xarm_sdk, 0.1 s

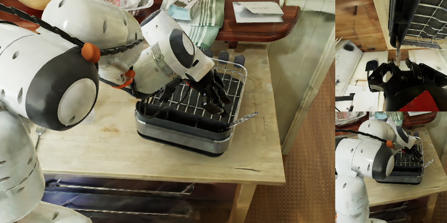R 546 -227 234, 8 -62 -78, 98 20 -5, 47. Camera -130 -340 1050, 57 25 -78, 40 -92 0
arm.set_servo_cartesian([546.3, -227.2, 233.6, -176.3, 38.3, 103.8])
arm.set_gripper_position(450)

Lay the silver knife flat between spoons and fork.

arm.set_servo_cartesian([549.4, -228.8, 231.6, -176.6, 38.4, 103.3])
arm.set_gripper_position(445)
